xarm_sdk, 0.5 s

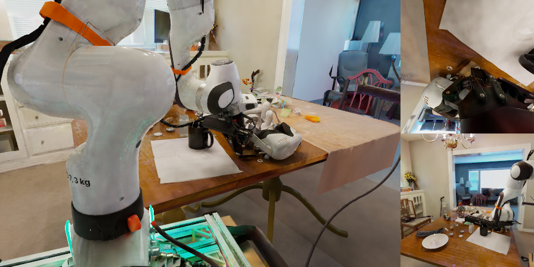R 373 -453 34, 17 -30 -94, 88 48 0, 32. Camera -403 -35 416, 89 -30 -35, -32 -95 1
arm.set_servo_cartesian([373.1, -453.3, 34.2, -179.9, 20.2, 119.0])
arm.set_gripper_position(310)

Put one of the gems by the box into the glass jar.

arm.set_servo_cartesian([373.9, -457.0, 18.7, -179.9, 20.0, 118.9])
arm.set_gripper_position(308)
